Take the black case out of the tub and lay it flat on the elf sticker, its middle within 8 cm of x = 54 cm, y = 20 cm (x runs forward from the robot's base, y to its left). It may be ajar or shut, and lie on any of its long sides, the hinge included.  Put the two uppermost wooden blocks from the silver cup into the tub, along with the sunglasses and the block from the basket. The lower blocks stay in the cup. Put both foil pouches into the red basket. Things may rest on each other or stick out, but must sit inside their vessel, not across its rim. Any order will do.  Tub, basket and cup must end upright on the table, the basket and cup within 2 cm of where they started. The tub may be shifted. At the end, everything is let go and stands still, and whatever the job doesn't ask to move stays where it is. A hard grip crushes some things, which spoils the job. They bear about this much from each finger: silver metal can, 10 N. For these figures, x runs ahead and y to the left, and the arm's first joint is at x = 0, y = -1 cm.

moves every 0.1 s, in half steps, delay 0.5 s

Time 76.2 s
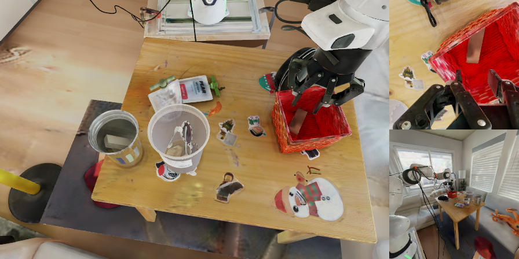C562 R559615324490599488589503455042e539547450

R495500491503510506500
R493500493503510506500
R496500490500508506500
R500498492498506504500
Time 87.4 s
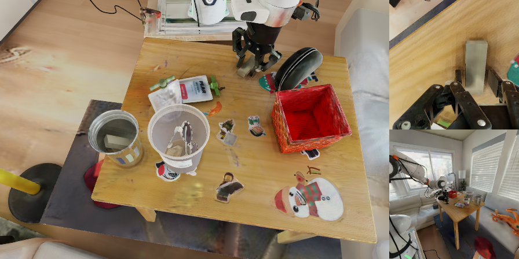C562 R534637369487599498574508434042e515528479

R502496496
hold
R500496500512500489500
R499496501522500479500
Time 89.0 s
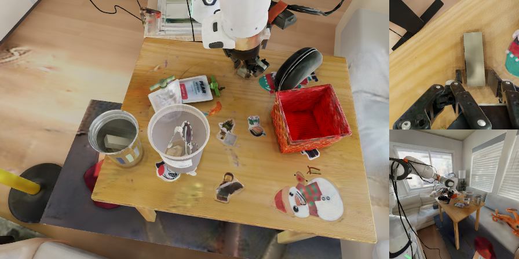C562 R533636368521593529572505431042e523535462

R509496483516496471500
R509496483512496478500
R509496486505496485500
R510498488502496490500
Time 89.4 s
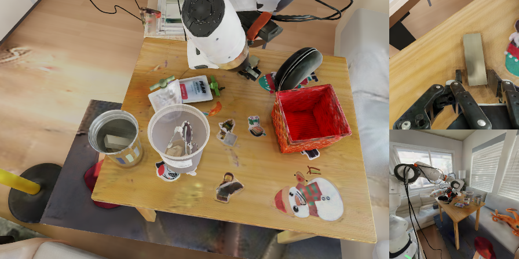C562 R532637368538581544572504430042e524542450

R510498488497496491500
R510496490497496491500
R510496490497498491460
R509496495497498494460
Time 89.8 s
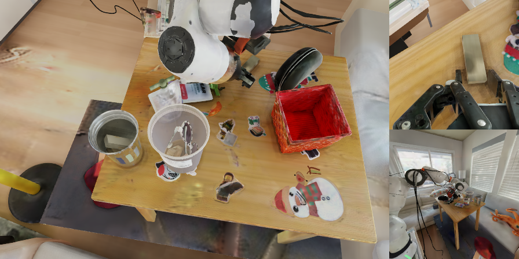C562 R532637368546572551572503431042e522548442

R504496499499498496461
R500498503500498497472
R498498504501500499475
R500498503500500500475
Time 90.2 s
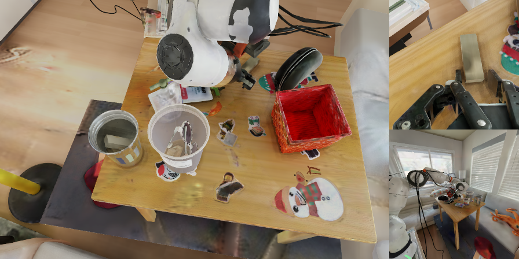C562 R533637366547571552573502431039e522550441

R500498503500500500475
hold
hold
hold
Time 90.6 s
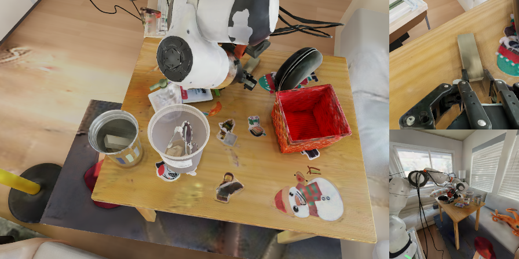C562 R533637366548571552573500432026e522550440

hold
R499464501490500512490
R499430501478498524490
R497396500469498535490
R503372503464500540490
R505400511472504529490
R505440517483506517490
R498482518493508507490
R493508513497508506490
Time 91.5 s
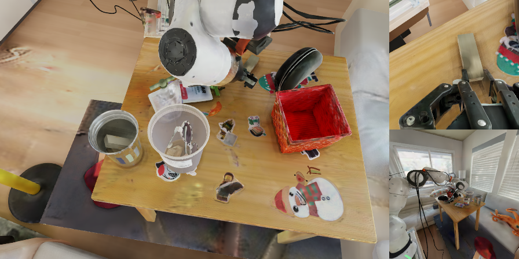C562 R532632364541577548575501434026e523547444

R491516508498506504490
R496510507498506504490
R500502506
R503494506
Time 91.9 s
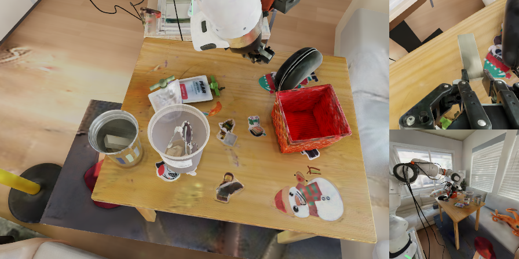C562 R534617365532586539576502435026e524540454

R503490503
R501492501
R499496501
hold
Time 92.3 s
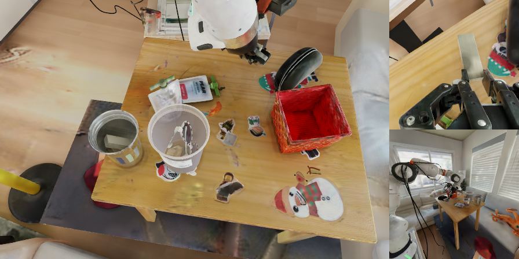C562 R533620365532586539574503433026e523539455

hold
R500504497
hold
hold
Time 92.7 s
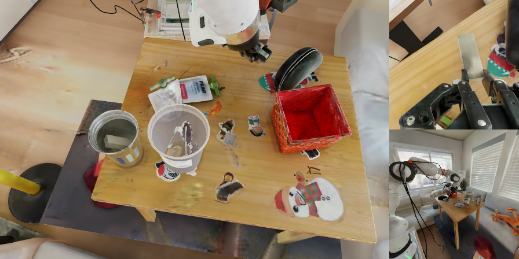C562 R533619366532587538574503432026e523538456

hold
hold
hold
hold
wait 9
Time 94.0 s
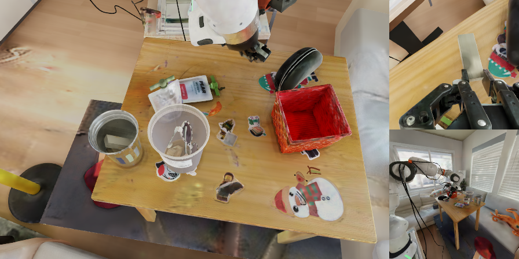C562 R533619366532587538573503432026e523538457

hold
hold
hold
R481470471489492505490
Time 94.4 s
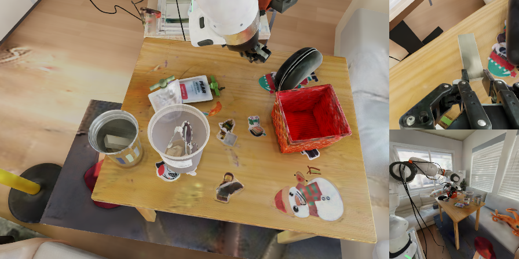C562 R533619366532587538573503432026e523538456

R460440441476486512490
R443412414466480519490
R433400401461478523490
R430398395460476524490
R428402392458476526490
R426408388460476527490
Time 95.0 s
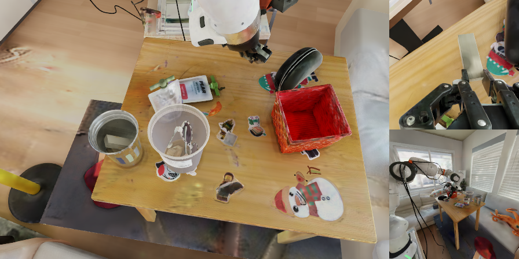C562 R532617363529589535575502434026e523538456

R425412386460476527490
R429428394465478525490
R433444401470480523490
R436456409474482522490
